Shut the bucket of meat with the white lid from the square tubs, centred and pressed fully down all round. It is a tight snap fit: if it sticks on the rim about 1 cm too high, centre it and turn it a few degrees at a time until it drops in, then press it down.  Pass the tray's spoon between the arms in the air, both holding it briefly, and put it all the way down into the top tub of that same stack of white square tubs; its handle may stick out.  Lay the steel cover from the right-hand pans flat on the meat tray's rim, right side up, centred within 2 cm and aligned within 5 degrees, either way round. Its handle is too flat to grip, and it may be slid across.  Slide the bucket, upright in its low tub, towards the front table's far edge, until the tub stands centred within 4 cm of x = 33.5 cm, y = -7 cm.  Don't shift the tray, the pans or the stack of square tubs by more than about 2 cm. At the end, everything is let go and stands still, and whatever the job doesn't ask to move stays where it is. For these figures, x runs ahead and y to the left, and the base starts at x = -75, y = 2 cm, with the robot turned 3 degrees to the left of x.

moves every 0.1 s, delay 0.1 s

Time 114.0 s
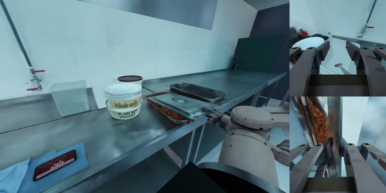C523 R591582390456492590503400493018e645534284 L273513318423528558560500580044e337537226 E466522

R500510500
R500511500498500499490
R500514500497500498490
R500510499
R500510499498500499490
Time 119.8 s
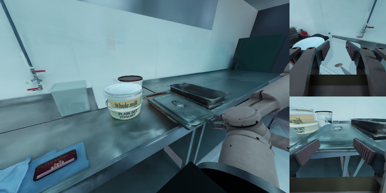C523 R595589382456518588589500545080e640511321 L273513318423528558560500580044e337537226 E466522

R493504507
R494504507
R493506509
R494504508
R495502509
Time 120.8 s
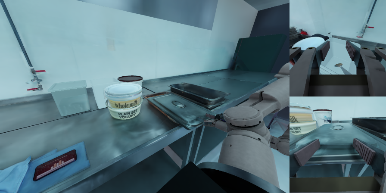C522 R589592393456518588589500545080e641515325 L273513318423528558560500580044e337537226 E466522

R496500509
R495500512
R495500509
R495501509
R495501512
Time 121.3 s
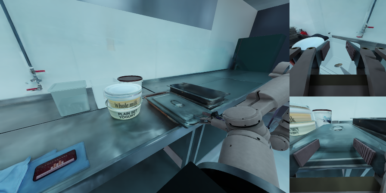C522 R587592398456517588589500545081e640516329 L273513318423528558560500580044e337537226 E466522

R496500510
R496500509
R495500511
R495500509
R495501510
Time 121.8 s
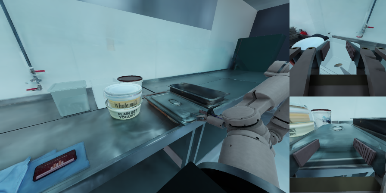C522 R584592404456518588589500545081e639516333 L273513318423528558560500580044e337537226 E466522

R495501512
R496500509
R496500509
R495501512
R495500509
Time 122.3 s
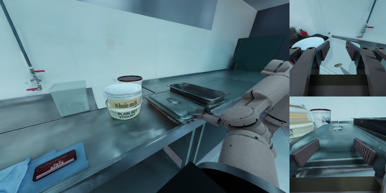C522 R582592410456517588589500545081e638516335 L273513318423528558560500580044e337537226 E466522

R496500508
R496501510
R495501509
R495500508
R498500504
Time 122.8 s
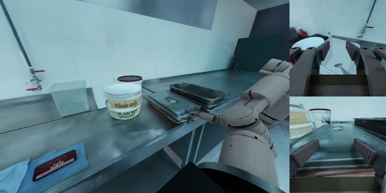C522 R579592414455517588589500545081e638517337 L273513318423528558560500580044e337537226 E466522

hold
hold
hold
R501496496
R503492492
R505493493
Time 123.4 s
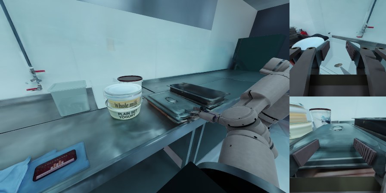C523 R580591413455518588589500545081e637515335 L273513318423528558560500580044e337537226 E466522

R505492494
R504490493
R504491494
R504491494
R504489493
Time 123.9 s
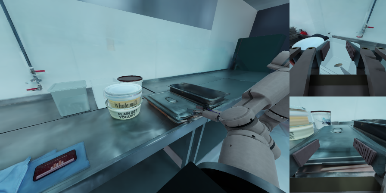C523 R582586409455518588589500545081e635509329 L273513318423528558560500580044e337537226 E466522

R504491494
R504491494
R504490493
R504491494
R503491494
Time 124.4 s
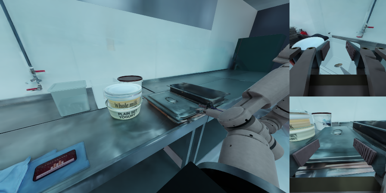C523 R584581406456519588589500545081e631503323 L273513318423528558560500580044e337537226 E466522

R504490493
R504491494
R502496497
hold
hold
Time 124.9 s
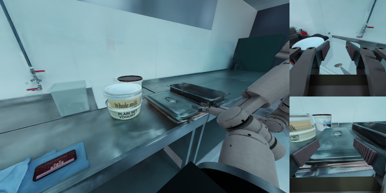C523 R585578404456519588589500545081e628499320 L273513318423528558560500580044e337537226 E466522

hold
hold
hold
hold
hold
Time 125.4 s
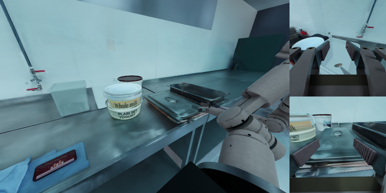C523 R585578404456518588589500545081e628499320 L273513318423528558560500580044e337537226 E466522

hold
hold
hold
hold
hold
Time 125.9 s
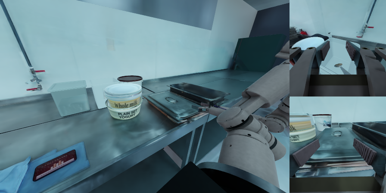C523 R585578403456518588589500545081e628499320 L273513318423528558560500580044e337537226 E466522

hold
hold
hold
hold
hold
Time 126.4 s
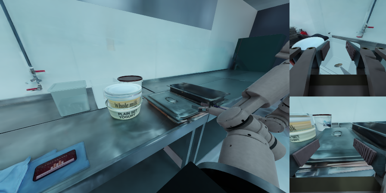C523 R585578403456518588589500545081e628499320 L273513318423528558560500580044e337537226 E466522

done
